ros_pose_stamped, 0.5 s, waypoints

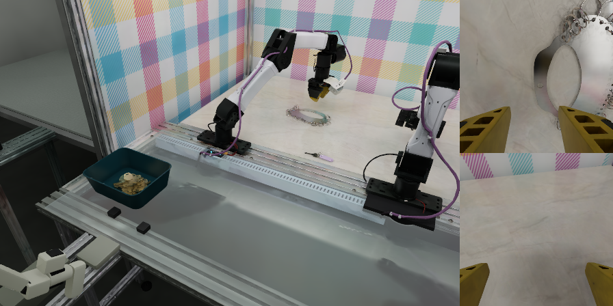R 379 -298 73, 89 8 -45, 4 -99 -10, 94. L 440 92 67, 4 -1 -100, -97 26 -4, 46. Camera -907 -241 661, 72 42 -55, 50 -87 0
right_pose: {position: {x: 0.3792, y: -0.2980, z: 0.0726}, orientation: {x: -0.851, y: 0.009, z: -0.523, w: 0.051}}
right_gripper: {position: 0.0936}
left_pose: {position: {x: 0.4401, y: 0.0920, z: 0.0671}, orientation: {x: -0.610, y: 0.792, z: -0.016, w: 0.010}}
left_gripper: {position: 0.0461}

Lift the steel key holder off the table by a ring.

left_pose: {position: {x: 0.4338, y: 0.0947, z: 0.0132}, orientation: {x: -0.637, y: 0.771, z: -0.003, w: 0.002}}
left_gripper: {position: 0.0458}
